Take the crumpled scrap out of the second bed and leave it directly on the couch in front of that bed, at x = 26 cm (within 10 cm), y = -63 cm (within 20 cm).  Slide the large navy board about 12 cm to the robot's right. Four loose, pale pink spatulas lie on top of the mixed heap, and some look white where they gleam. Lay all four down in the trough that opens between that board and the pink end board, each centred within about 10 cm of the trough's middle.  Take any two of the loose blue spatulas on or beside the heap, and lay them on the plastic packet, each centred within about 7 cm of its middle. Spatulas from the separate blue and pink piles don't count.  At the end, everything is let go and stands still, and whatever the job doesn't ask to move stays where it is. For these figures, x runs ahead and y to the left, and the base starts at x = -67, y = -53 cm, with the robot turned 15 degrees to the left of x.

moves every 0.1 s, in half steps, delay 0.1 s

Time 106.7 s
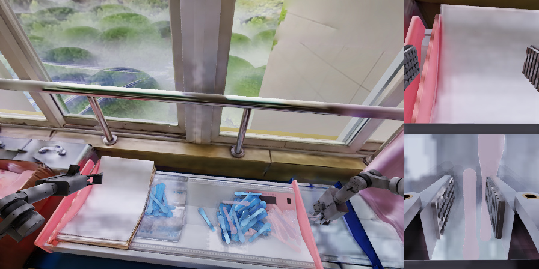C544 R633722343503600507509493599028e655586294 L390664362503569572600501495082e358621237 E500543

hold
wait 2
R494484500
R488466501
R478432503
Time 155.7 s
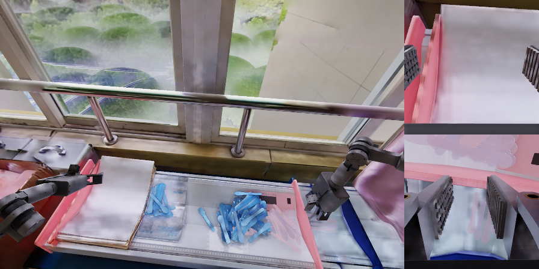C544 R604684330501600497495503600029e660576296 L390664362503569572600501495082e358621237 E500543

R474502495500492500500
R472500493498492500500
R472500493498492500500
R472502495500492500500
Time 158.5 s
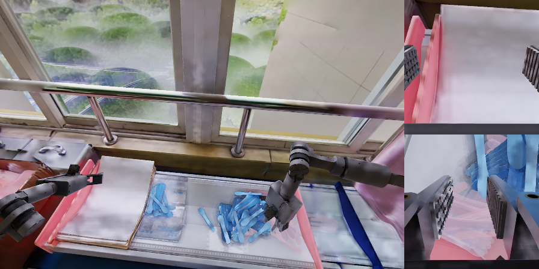C544 R563684321504600495456506589029e631592310 L390664362503569572600501495082e358621237 E500543

R472502495500492500500
R472506495500492500500
R472506493500492500500
R474506491498490500500
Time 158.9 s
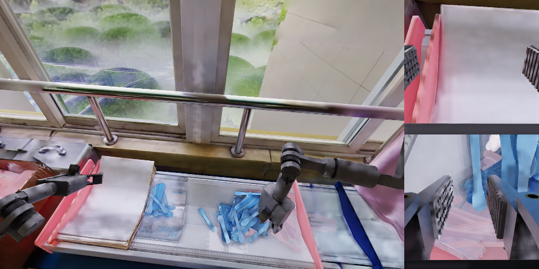C544 R557685319504600496450506586029e625594312 L390664362503569572600501495082e358621237 E500543

R474504493498490500500
R480512495
R486522497
R492522496
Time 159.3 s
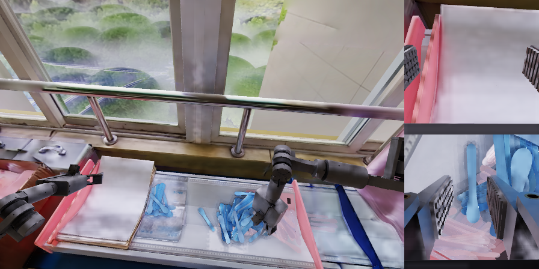C544 R553687319505600495446506584029e621596312 L390664362503569572600501495082e358621237 E500543

R492520496500498500500
R492518496
R494516496
R496510498
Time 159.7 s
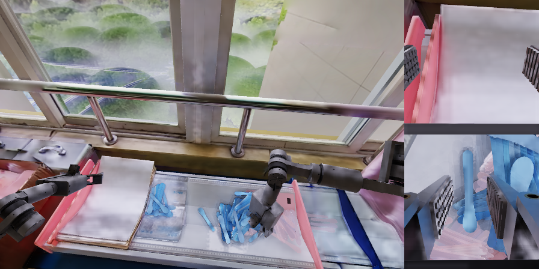C544 R551691318504600496445506584029e619598311 L390664362503569572600501495082e358621237 E500543

R498510498
R500512498
R500512498
R500512500
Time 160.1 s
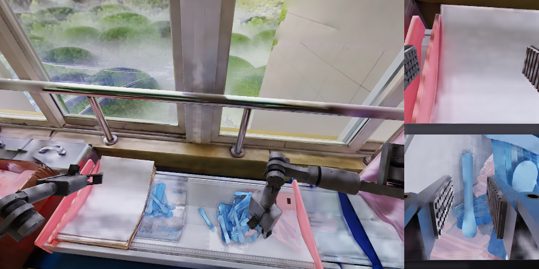C544 R551693318504600496445506583029e618599310 L390664362503569572600501495082e358621237 E500543

R502510500
R502510498
R500510498
R500510500
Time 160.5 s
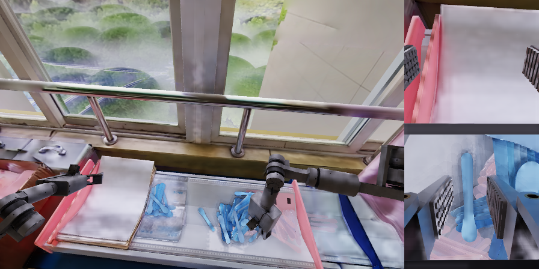C544 R551696318504600495445506584029e618600310 L390664362503569572600501495082e358621237 E500543

R500510500
R500510498
R500510498
R502510500
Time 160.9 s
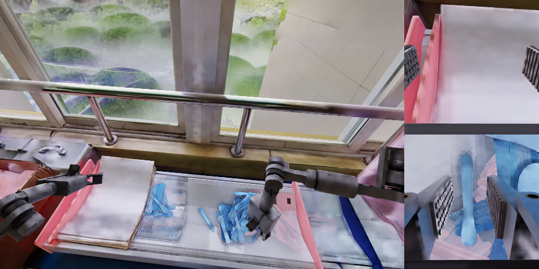C544 R551698318504600495445506583029e618601309 L390664362503569572600501495082e358621237 E500543

R502508500
R500508500
R500506500
hold
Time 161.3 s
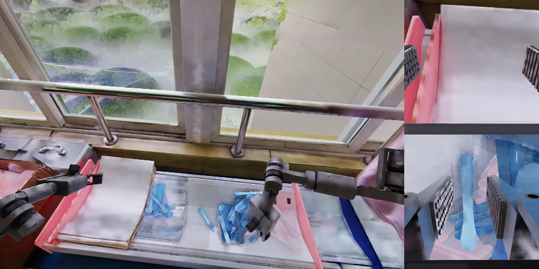C544 R551699318505600495445506584029e618601309 L390664362503569572600501495082e358621237 E500543

hold
hold
hold
hold
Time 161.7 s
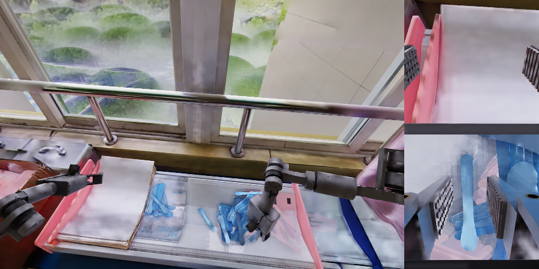C544 R551699318504600495445506583029e618601308 L390664362503569572600501495082e358621237 E500543

R500504498502498500493
R500508496504496500493
R500510496
R498510496
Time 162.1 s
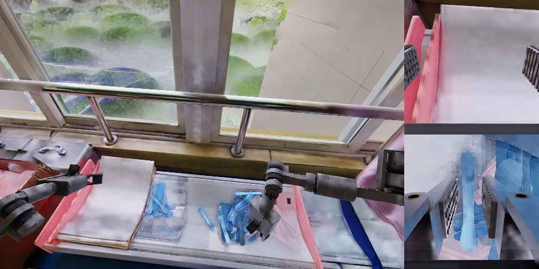C544 R551701317505600497444505582021e618602308 L390664362503569572600501495082e358621237 E500543

R500508496502500500500
R500508496504498500500
R500508496
R500508498
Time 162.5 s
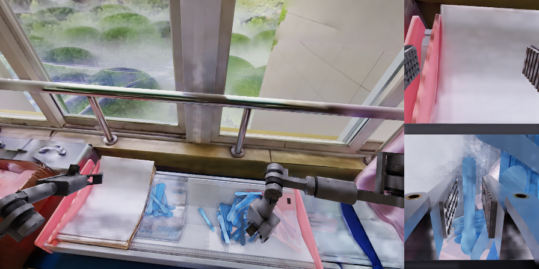C544 R551702317505600499443504582021e618603307 L390664362503569572600501495082e358621237 E500543

R500510500
R500510500
R500510500
R502508500
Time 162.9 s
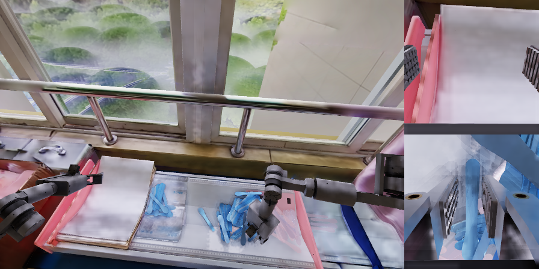C544 R551704317505600499443503582021e617603307 L390664362503569572600501495082e358621237 E500543

hold
hold
hold
hold
R498502502500500500490
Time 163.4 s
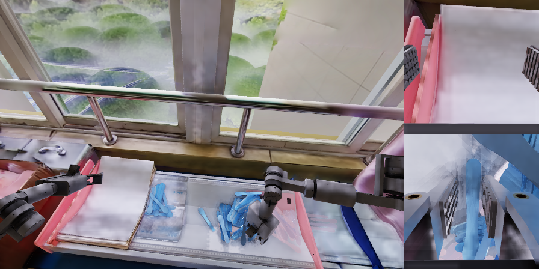C544 R551705317505600499443503582021e617604306 L390664362503569572600501495082e358621237 E500543

R496500504500500500490
R498500504500500500493
hold
R500494500
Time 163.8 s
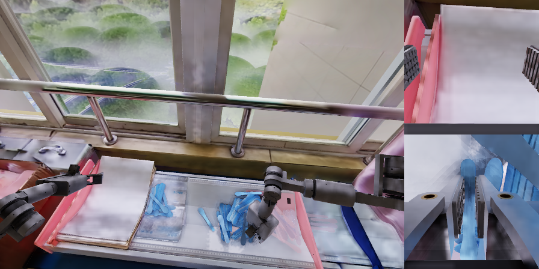C544 R551705317505600499443504582009e617604306 L390664362503569572600501495082e358621237 E500543

R500488500
R498480502
R498472502
R500462502
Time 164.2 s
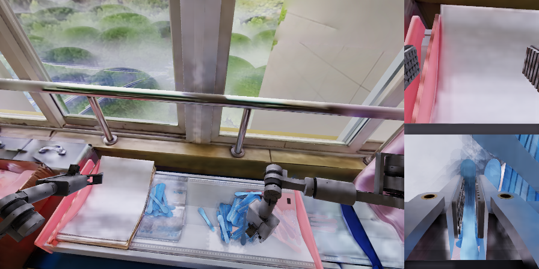C544 R551702316505600499443504582009e617603307 L390664362503569572600501495082e358621237 E500543

R500456502
R498476502
R498496504
hold
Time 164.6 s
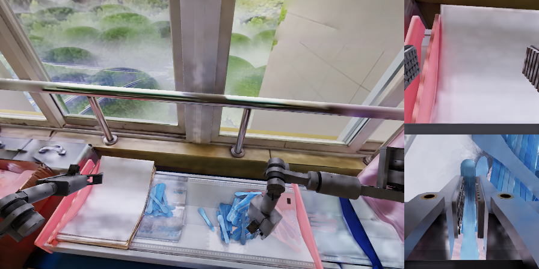C544 R551695316505600499443504582009e618600310 L390664362503569572600501495082e358621237 E500543

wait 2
R478484511
R459468524
R461476524500502502500
R471486515
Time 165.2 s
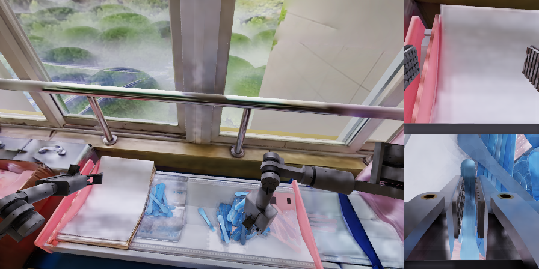C544 R546691320505600499443503582009e614599312 L390664362503569572600501495082e358621237 E500543

R477490513500504500500
R477490513
R478490511
R478494511498510502500
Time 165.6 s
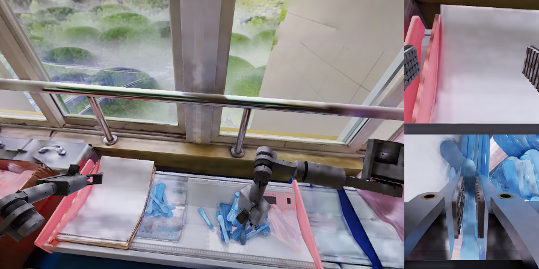C544 R541689322505600499445504583009e609599314 L390664362503569572600501495082e358621237 E500543

R477496513498518504500
R475496513498520504500
R477496513496518502500
R476496511496516502500
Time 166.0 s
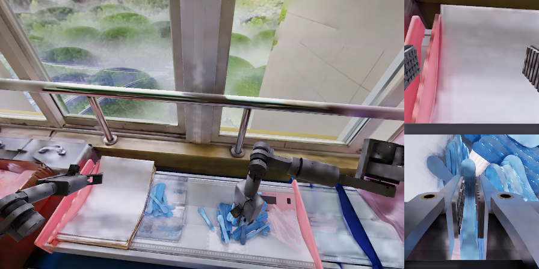C544 R536688325502600497456504590009e606599314 L390664362503569572600501495082e358621237 E500543

R475498513498518504500
R475500513498518504500
R477500513498518502500
R477500513498518502500
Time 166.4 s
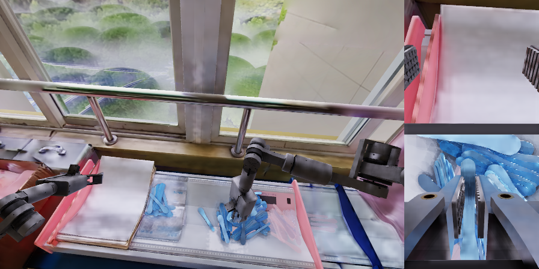C544 R531687328499600495468505595009e602600314 L390664362503569572600501495082e358621237 E500543

R475500513496518504500
R475500513496518504500
R475500513498518502500
R475500513498518502500
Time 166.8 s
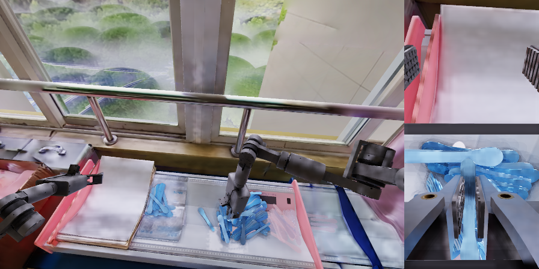C544 R525687331496600492484507598009e598601313 L390664362503569572600501495082e358621237 E500543

R474500511498518504500
R474500511498518504500e482512491
R475500513496518504500
R474500511496518504500
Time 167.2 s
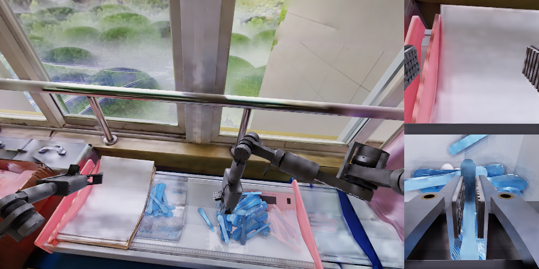C544 R520687334492599493496507600009e594602313 L390664362503569572600501495082e358621237 E500543

R477500513498518502500
R475500513498518502500
R474500511496516504500
R475500513496516504500
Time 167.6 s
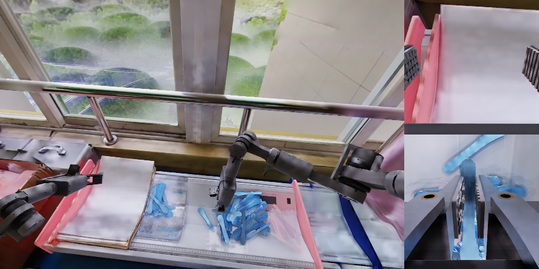C544 R515687336489599491510510599009e590603312 L390664362503569572600501495082e358621237 E500543

R477500513498518502500
R474500511498518504500
R474500511496518504500
R477500513496518502500
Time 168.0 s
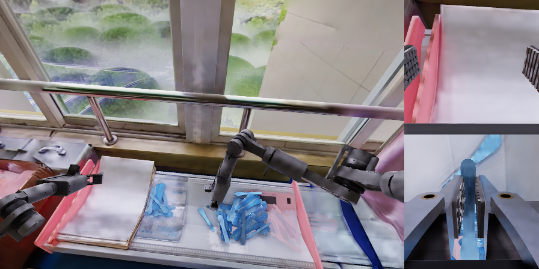C544 R510687339485598491523512597009e586603312 L390664362503569572600501495082e358621237 E500543

R475500513498518502500
R475498513498518504500
R475500513498518504500
R475500513496518502500
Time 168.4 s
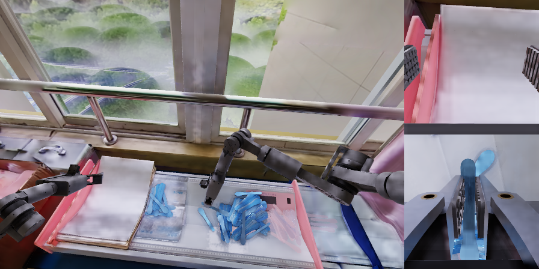C544 R505687342482598492536514592009e582603311 L390664362503569572600501495082e358621237 E500543

R474498511496518502500
R475498513498518504500
R474500511498518504500
R474500511498518502500e486488509
